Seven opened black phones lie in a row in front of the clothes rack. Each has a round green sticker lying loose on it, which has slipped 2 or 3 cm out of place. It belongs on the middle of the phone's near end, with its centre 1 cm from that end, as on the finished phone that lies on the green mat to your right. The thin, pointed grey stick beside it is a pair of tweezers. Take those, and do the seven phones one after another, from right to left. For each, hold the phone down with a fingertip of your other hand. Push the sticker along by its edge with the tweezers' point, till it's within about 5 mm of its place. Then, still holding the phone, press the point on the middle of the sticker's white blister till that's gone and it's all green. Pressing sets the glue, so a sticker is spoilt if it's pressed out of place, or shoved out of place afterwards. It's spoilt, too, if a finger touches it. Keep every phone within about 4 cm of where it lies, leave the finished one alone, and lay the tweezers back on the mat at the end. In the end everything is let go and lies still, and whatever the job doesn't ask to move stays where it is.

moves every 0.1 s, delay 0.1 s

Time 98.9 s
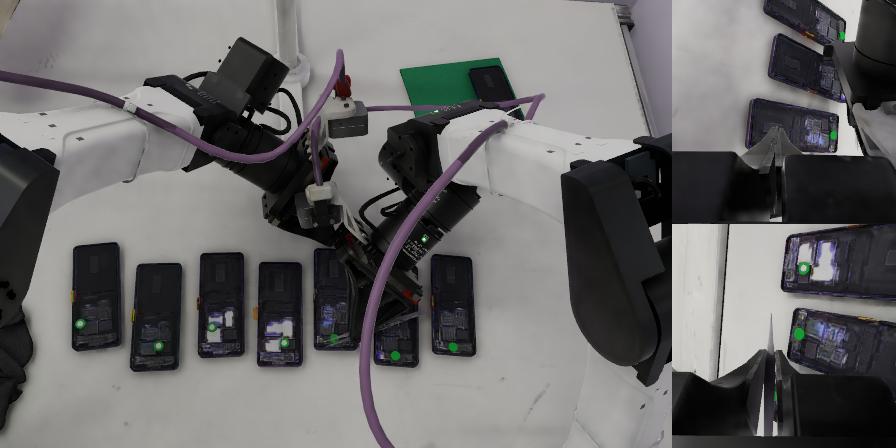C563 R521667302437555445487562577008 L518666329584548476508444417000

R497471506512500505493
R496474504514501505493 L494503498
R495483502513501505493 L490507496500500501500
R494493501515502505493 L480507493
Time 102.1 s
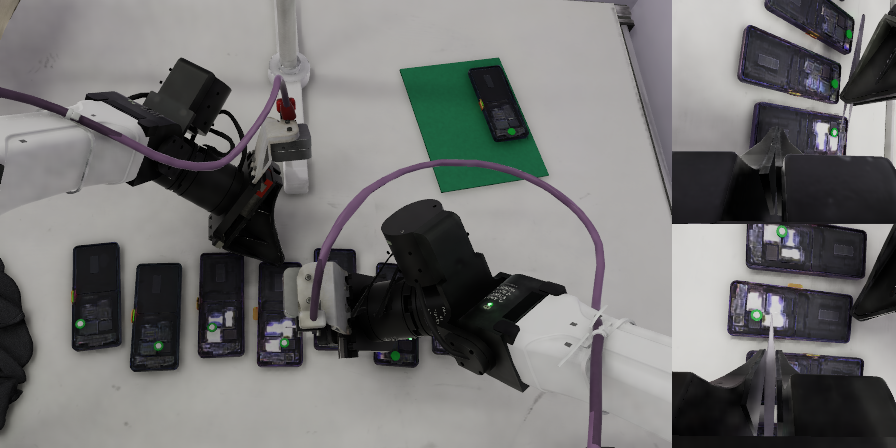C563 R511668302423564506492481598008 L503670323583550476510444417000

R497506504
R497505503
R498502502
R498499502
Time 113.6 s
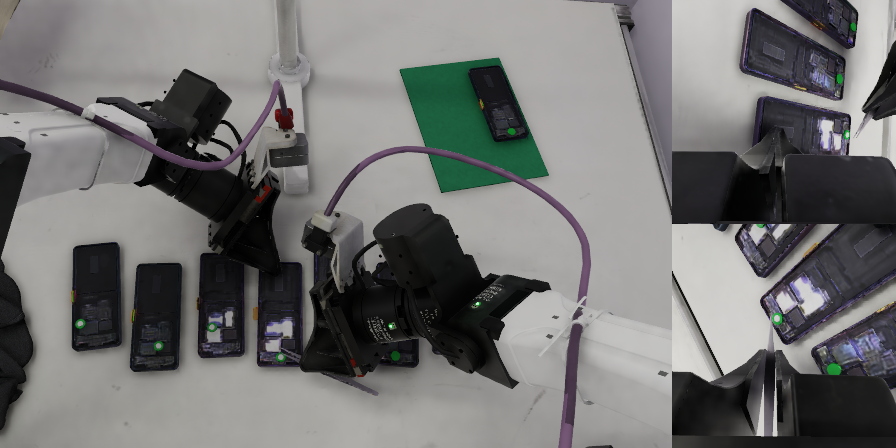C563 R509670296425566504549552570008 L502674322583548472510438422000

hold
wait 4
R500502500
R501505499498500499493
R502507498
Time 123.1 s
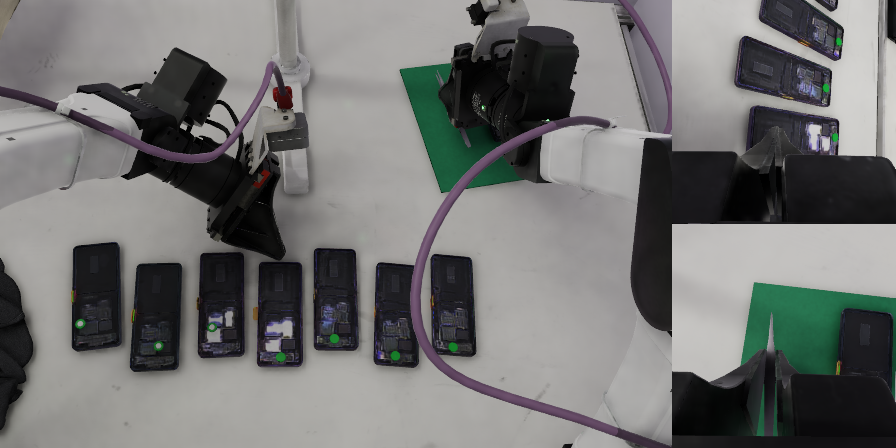C563 R555667388471550581595502533008 L503666324585547476508444417000

R509508506502502497493
R508505506502502498493
R508504506502501498493
R508505506502501498493
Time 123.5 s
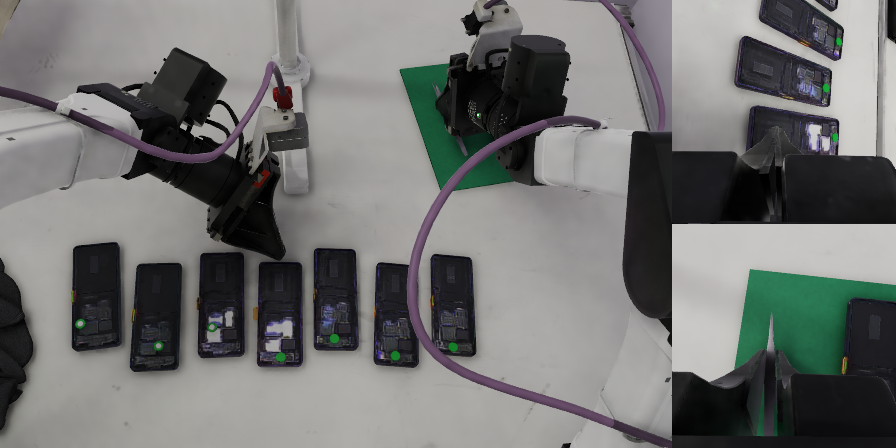C563 R556671388471552580595503532008 L503666324585547476508444417000

R508506506502501498493
R508505506502501498493
R508503506502501498493
R508503506502501498493
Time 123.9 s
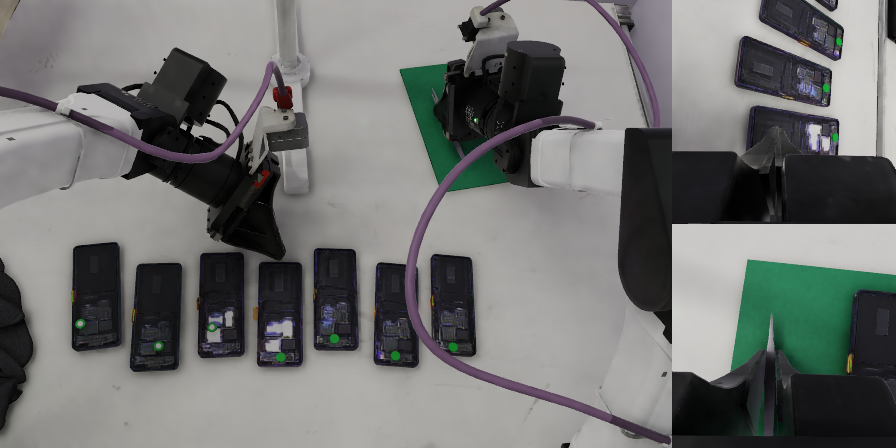C563 R556674387471554579595503532008 L503666324585547476508444417000

R508501506503501498493
R508500506503501498493
R508500506503501498493
R508500506502501498493
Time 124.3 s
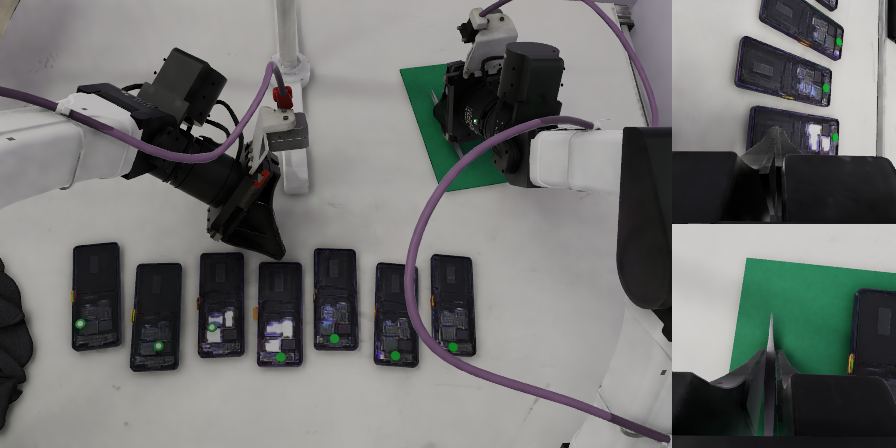C563 R556675387471554579595503532008 L503666324585547476508444417000

R508500506502501498493
R508500505502501498493
R507500505502501498493
R505500503
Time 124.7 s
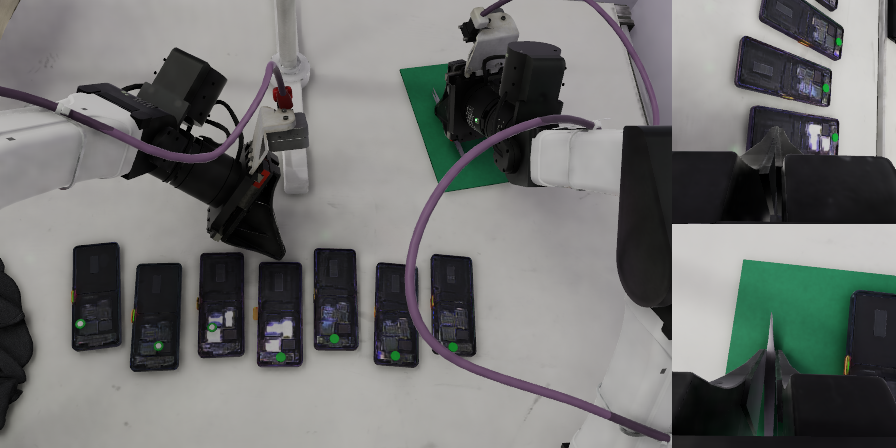C563 R556675388471554579595503532008 L503666324585547476508444417000

R504500502
R502500501
hold
hold
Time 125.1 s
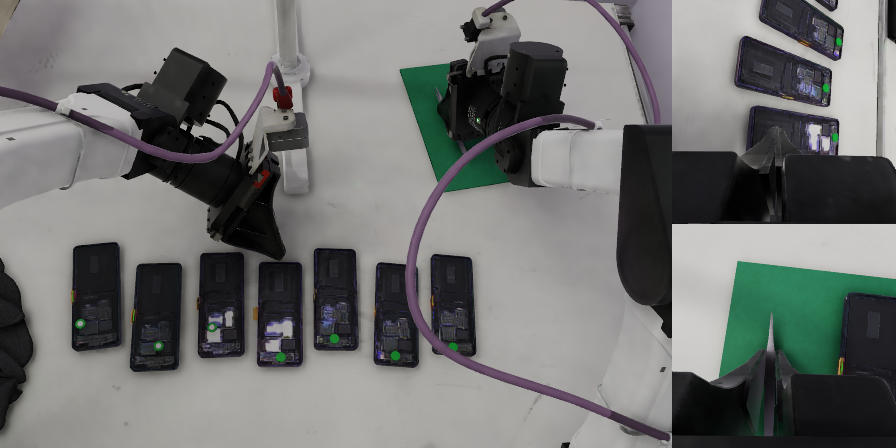C563 R557675389472553580595501532008 L503666324585547476508444417000

hold
R501500500500501500519
R500500500500501500519
R500500500500500500517
hold
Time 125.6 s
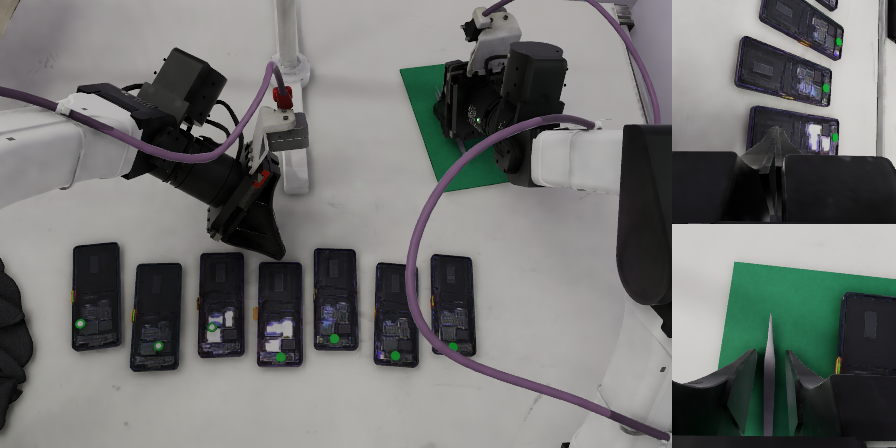C563 R558675389473553580595501531025 L503666324585547476508444417000

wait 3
R499494499502500501500
R499488499503500502500
R499483497508499503500
R500478495511499505500
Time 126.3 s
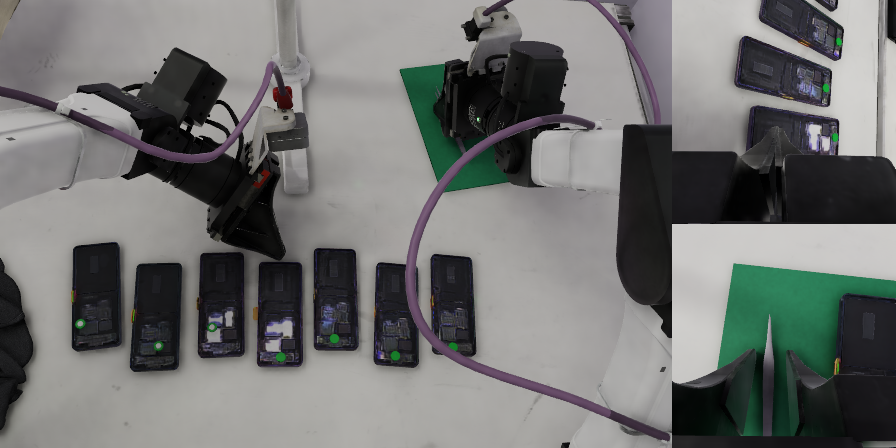C563 R558674389474552581595500531025 L503666324585547476508444417000

R500476491515499506500
R500471489517499507500
R498470492515499506500
R496470497512498505500
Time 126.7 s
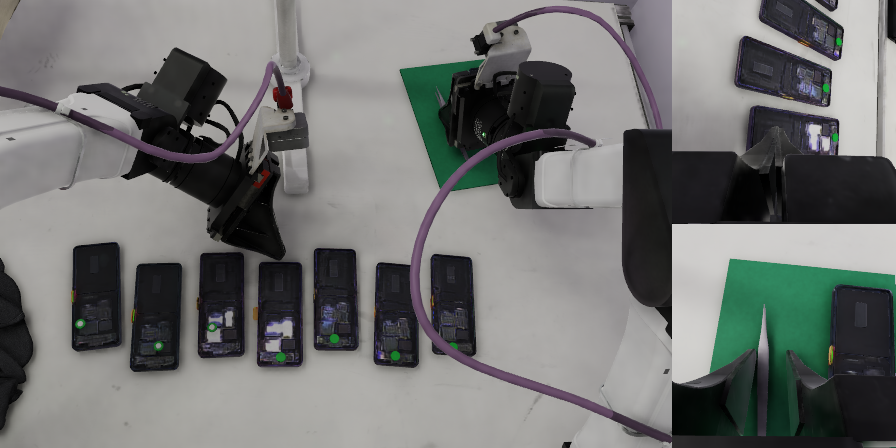C563 R560674387473545585595500530025 L503666324585547476508444417000

R494471500509498504500
R494476499506498504500
R495480497504499503500
R495483496503499503500
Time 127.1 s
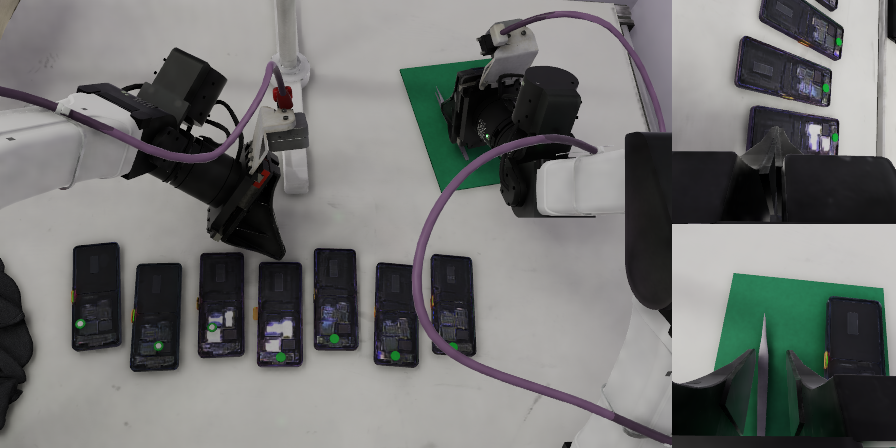C563 R560671387472539588595499530025 L503666324585547476508444417000

R496485496503499503500
R497491497
R498499498
R499505498
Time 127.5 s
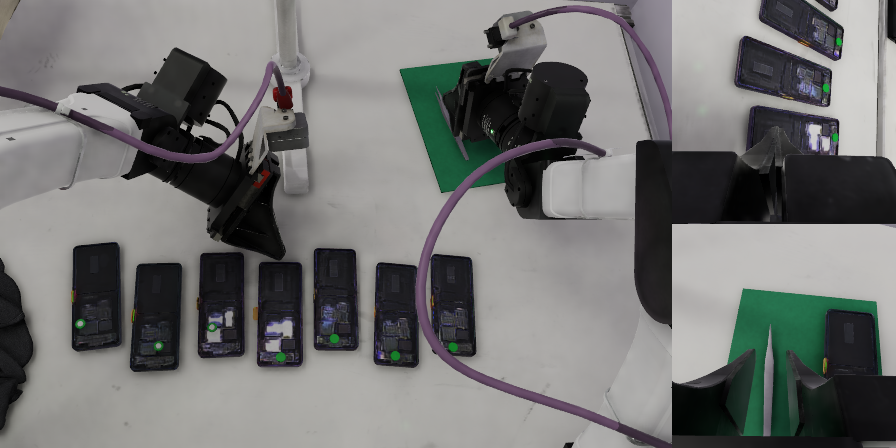C563 R559666387471534589595500531025 L503666324585547476508444417000

R500506498
R500505498
R500505499
R500504500
